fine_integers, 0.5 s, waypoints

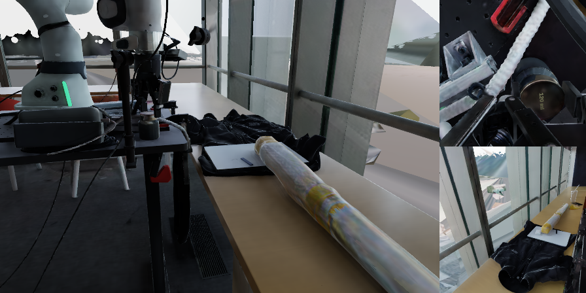R 249 -201 176, 0 0 -100, 69 -73 0, 49. Camera 243 -1041 357, 23 92 -32, 97 -24 1
24916,-20094,17605,29182,11632,31,4858

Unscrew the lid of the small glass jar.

24996,-20360,17549,29184,11616,14,6256
